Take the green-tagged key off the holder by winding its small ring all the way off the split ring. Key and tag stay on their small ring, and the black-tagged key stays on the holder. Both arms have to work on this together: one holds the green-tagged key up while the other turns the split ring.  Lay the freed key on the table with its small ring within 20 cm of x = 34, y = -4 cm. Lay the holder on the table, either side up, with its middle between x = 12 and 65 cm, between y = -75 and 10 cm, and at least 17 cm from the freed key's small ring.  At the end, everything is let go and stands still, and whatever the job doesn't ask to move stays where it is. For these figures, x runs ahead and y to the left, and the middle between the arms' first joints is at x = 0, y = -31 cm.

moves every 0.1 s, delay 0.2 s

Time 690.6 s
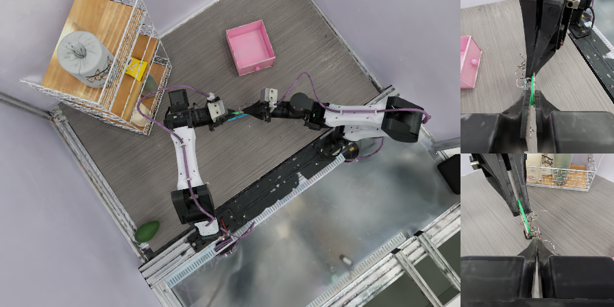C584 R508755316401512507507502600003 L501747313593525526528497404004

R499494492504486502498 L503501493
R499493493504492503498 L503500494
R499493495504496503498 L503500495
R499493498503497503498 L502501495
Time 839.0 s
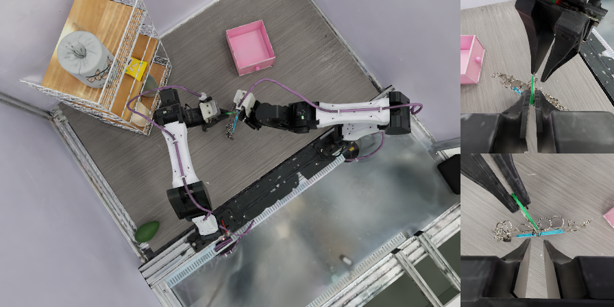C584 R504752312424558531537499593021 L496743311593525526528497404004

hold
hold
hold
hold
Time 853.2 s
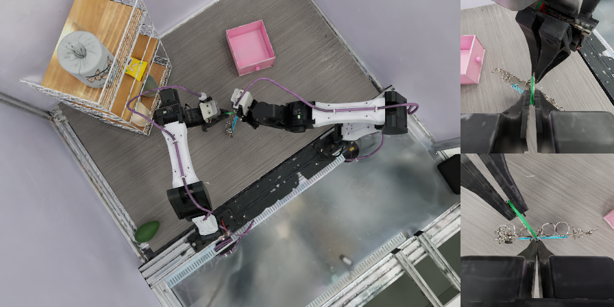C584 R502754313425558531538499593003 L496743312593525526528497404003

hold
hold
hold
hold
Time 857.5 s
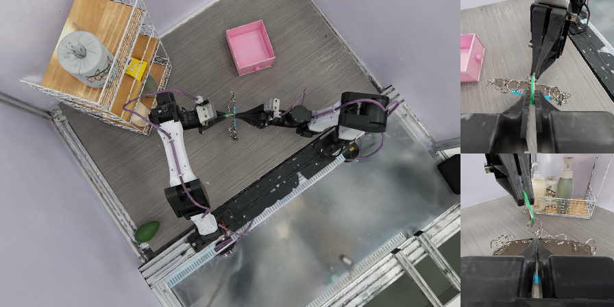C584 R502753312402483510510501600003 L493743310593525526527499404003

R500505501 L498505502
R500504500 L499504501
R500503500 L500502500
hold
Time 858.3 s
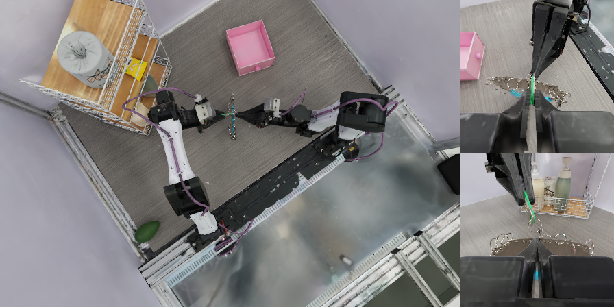C584 R502754313402483510510500599003 L493744311593525526527497404003

hold
hold
hold
hold
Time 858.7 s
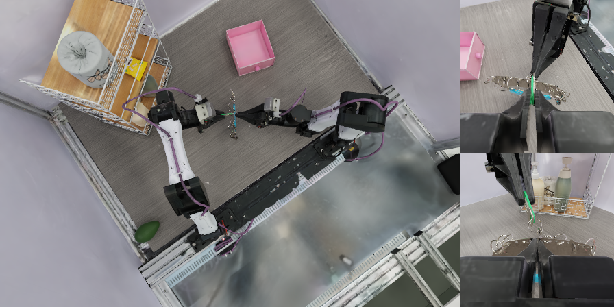C584 R502754313402483510510500599003 L493744311593525526527497404003

hold
hold
hold
hold
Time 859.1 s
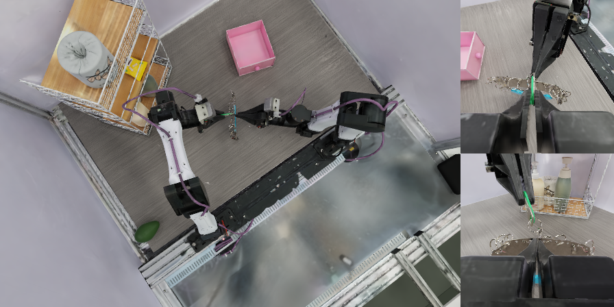C584 R502754313402484510510500599003 L493744311593525526527497404003

hold
hold
hold
hold
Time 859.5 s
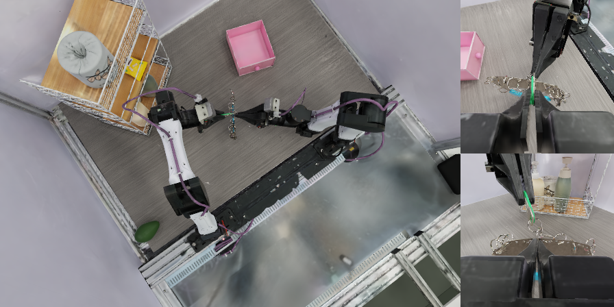C584 R502754313402484510510500599003 L493744311593525526527497404003

hold
hold
hold
hold
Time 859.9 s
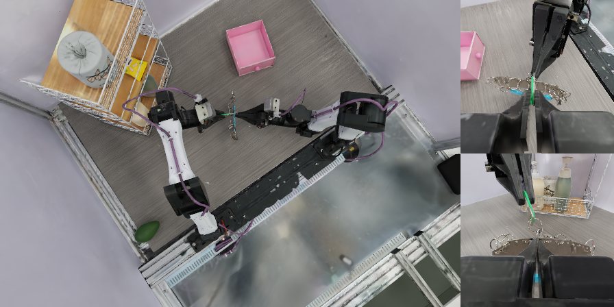C584 R502754313402484510510500599003 L493744311593525526527497404003

hold
hold
hold
hold
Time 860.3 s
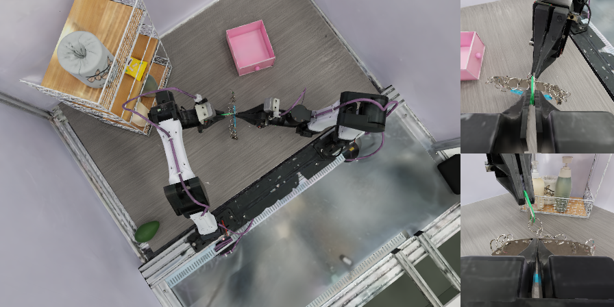C584 R502754313402484510510500599003 L493744311593525526527497404003

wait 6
L498502501
L496504502
R501500500 L496505502
R501498500 L495506503
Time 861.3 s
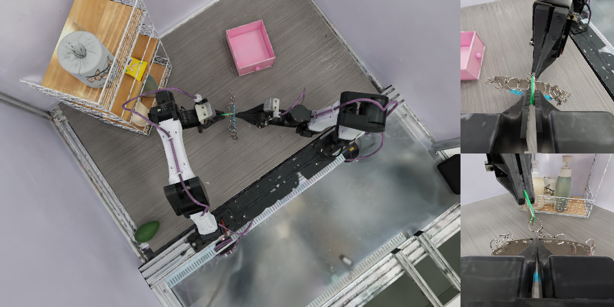C584 R502755313402484510510500599003 L493744311593525526527497404003

R502495500 L494506504
R502493500 L494505504
R502492500 L495507505
R502491500501500503498 L495508505503500501498
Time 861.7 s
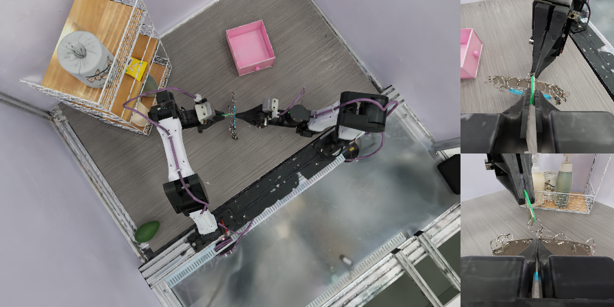C584 R502756313401487510510500599003 L492746311594525525527495404003

R502490500501500504498 L496508505503500501498
R502490500501500504498 L497510505503500501498
R500500500500500500498 L500500500500500500498
L500500500
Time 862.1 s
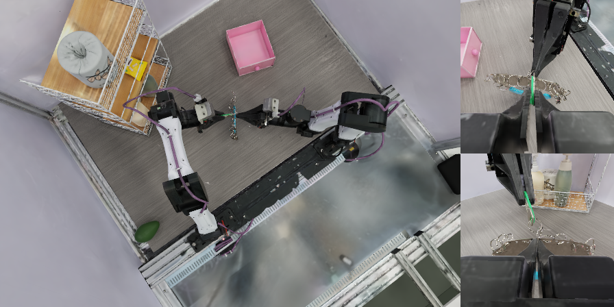C584 R503757313401488511511500599003 L492747311594525525527495404003

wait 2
L498501501501500501498
L496504502502500501498
L495504502
L495507503
L495510503
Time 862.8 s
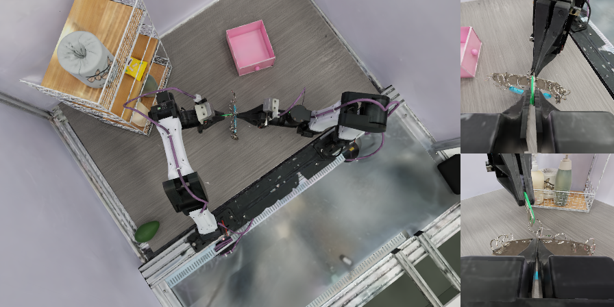C584 R503757313401488511511500599003 L492748311594525525527495404003

L495510503
L495513503
L496514503
L497514503
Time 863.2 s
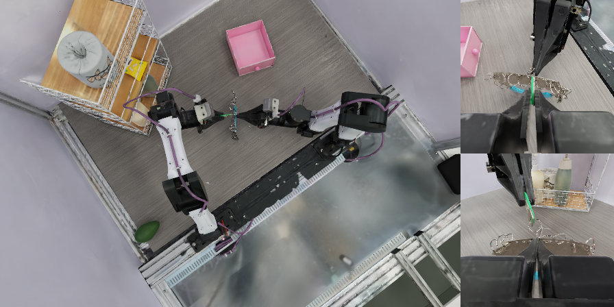C584 R503757313401488511511500599003 L492748311594525525527495404003

L498515503
R500497500 L499516502
R500497500 L499515502
R500496500 L500514502
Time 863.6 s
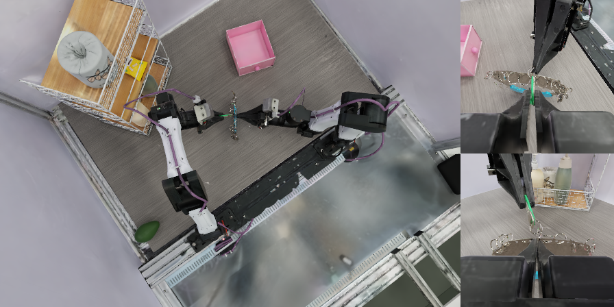C584 R503758313401489511511500599003 L492750311594524525527496404003

R500494500 L501514502501500503498
R500493500 L500514501501500503498
R500493499501500503498 L499514499500501504498
R499490499501499504498 L496510498500501505498
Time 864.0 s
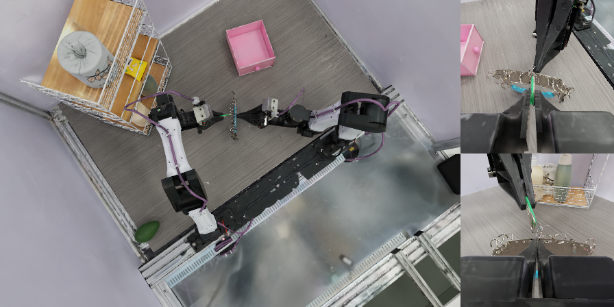C584 R503759313401491511511500599003 L491752312594522527528496404003

R499490499501500504498 L494510496500501505498
R499490500501500504498 L494510496500501505498
R499491499501500504498 L495510496499502505498
R499492500501500503498 L497511496498502505498
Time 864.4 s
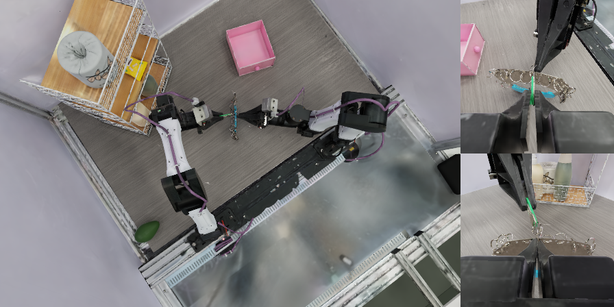C584 R503759313401491511511500599003 L491753312594521528529497404003

R499493500 L497511496498502505498
R500494501 L497512497497502505498
R500495501 L497512497497502506498
R500495501 L497513497496502505498
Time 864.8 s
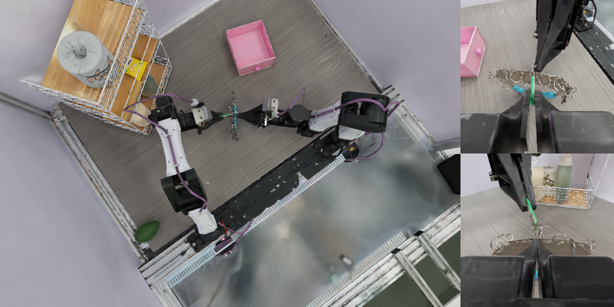C584 R503758313401490511511500599003 L491752312594520528529499404003

R500495501 L497512497497501505498
R500495501 L496512497497501505498
R500495501 L497511497498501505498
R500495501 L498510498498501504498
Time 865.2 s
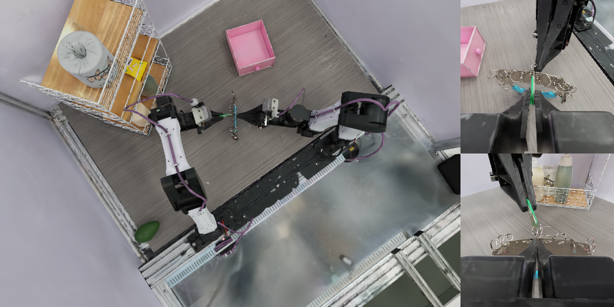C584 R503758313401490511511500599003 L491752312594520527528498404003

R500495502 L499508498498501503498
R500495502 L499507499498500503498
R500495502 L498506499
R500495501 L498505499
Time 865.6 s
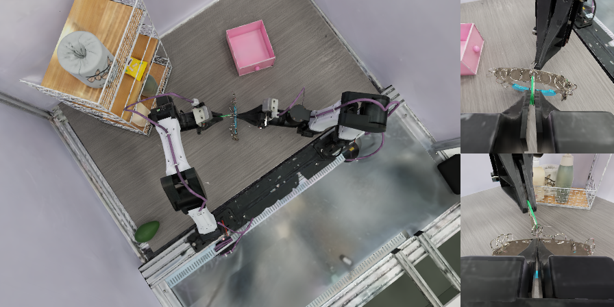C584 R503758313401490510510500599003 L491754311594522527528498404003

R500494501 L500500500500500500498
R500494502 L500500500
R500494502
R500494502
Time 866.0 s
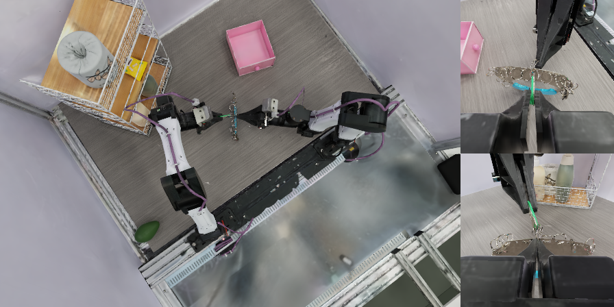C584 R503759313401490510510500599003 L491754312594523526528498404003

R500494502
R500494502
R500494502 L501499498
R500494502 L502499497498500500498
R500494502 L503500496
R500494501 L503501495
R500494501 L502502494
R499494500 L502502494
R499492500500500503498 L501500495
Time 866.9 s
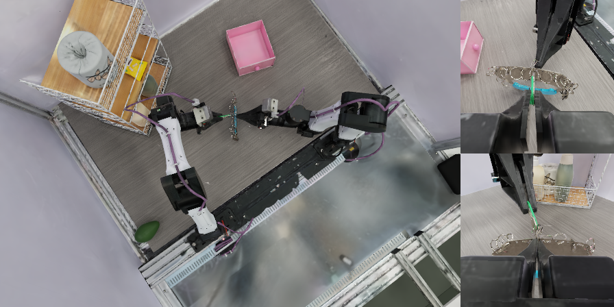C584 R503759313401491511511500599003 L491755311594523526528498404003

R500491500500500504498 L501498495
R500491500501500504498 L501496496
R499490500501500504498 L501496496
R500490500501500504498 L501496496
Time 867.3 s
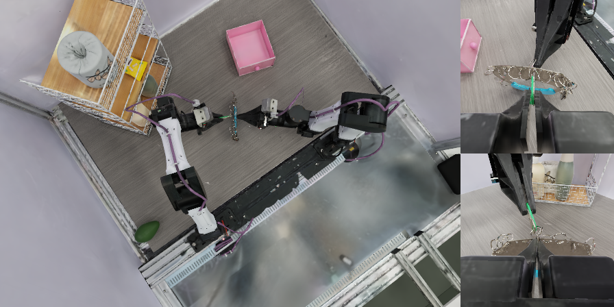C584 R503759313401492511511500599003 L491756311594523526528498404003

R500491500501500504498 L501496496
R500490500501500504498 L501496496
R500490500501500504498 L501496496
R500490501501500504498 L501495496
R500490500501500504498 L501495496
R500490501501500504498 L501496496
R500490501501500504498 L502497496
R499490500501500504498 L502498495
R499490500501500504498 L503498495
R499490500501500505498 L502497495
R499489501501500505498 L502497496
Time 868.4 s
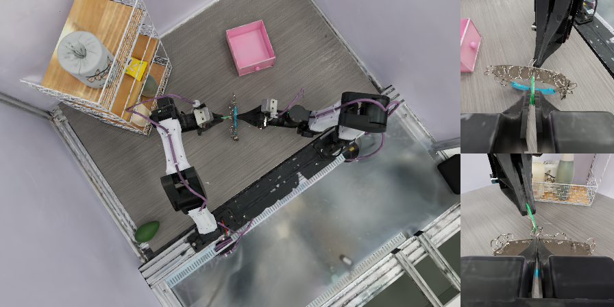C584 R503760313401492511511500599003 L491757311594523526528498404003

R499489501501500505498 L502496496
R499489501501500505498 L502496496
R499489501501500505498 L502496496
R499489501501500505498 L502496496
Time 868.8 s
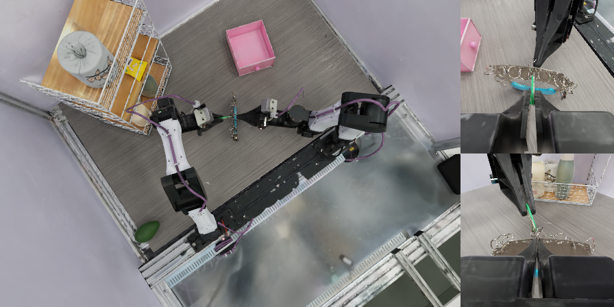C584 R503760312401493510510500599003 L491757311594523527528498404003

R499489501501500505498 L502496496
R499489500501500505498 L502496496
R500489500501500505498 L503497496
R500489500501500505498 L504497496
R499489501501500505498 L505497496
R499489500501500505498 L507497497
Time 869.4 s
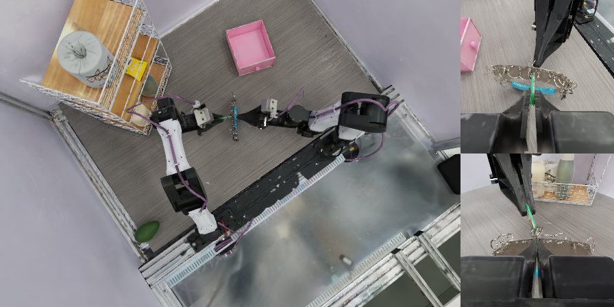C584 R503760312401493510510500599003 L491757311593523527528498404003

R499489500501500505498 L506497497
R499488500501500505498 L506497497
R500488500501500505498 L506497497
R500489500501500505498 L506497497
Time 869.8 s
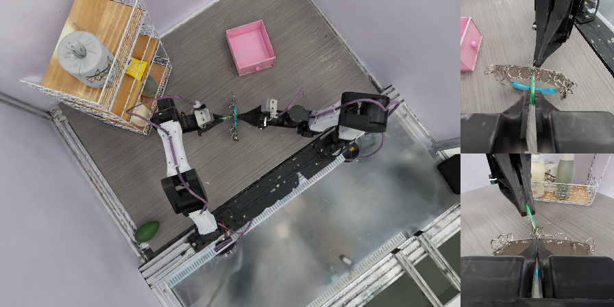C584 R503760312401493510510500599003 L491757311593524528529498404003

R500489500500500505498 L506497496
R500489500500500505498 L506497496
R499488500501500505498 L506497496
R500489500501500505498 L506497497
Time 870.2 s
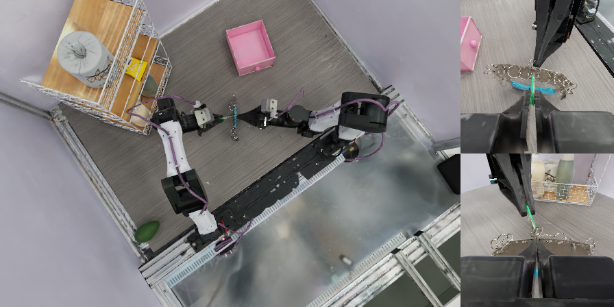C584 R503760313401493511511500599003 L491757311593524528529498404003

R500489500500500505498 L506497497
R500489500500500505498 L507497496
R499488500501500505498 L508497495
R500488500501500505498 L510497494
R500488500501500505498 L511497494
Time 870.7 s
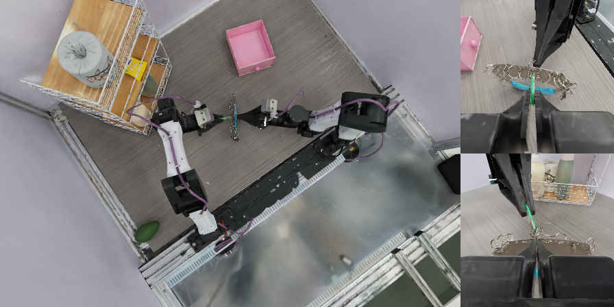C584 R503760313401493511511500599003 L491757311593524528529498404003

R500488500500500505498 L510497494
R500488500501500505498 L510497495
R500488500501500505498 L509496495498501499498
R500488500501500505498 L509496495
